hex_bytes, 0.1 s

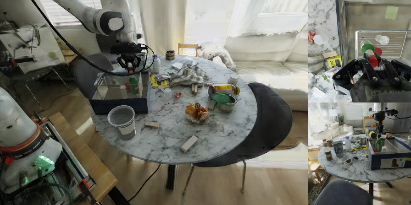R -154 408 714, 0 100 -2, -100 0 4, 25. Camera 576, -4 68 74, 100 6 0

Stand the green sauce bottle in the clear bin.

8018017FC7FE807803FFF
